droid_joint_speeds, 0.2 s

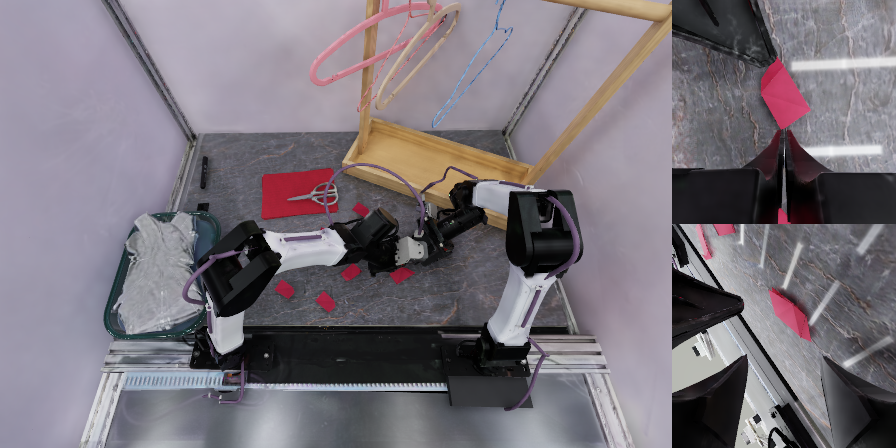R joints 3 117 70 -62 -48 -27, 250 -174 51, -25 74 -63, 26 -58 -78, 57. L joints -55 110 68 -9 23 28, 221 -96 55, 1 -69 -72, -100 0 -1, 0. Camera -99 27 857, 49 4 -87, 3 -100 -3

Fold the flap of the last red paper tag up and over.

[0.02, 0.00, -0.04, 0.08, -0.02, 0.05, 0.31, -0.01, 0.02, -0.02, 0.06, -0.02, -0.01, 1.00]
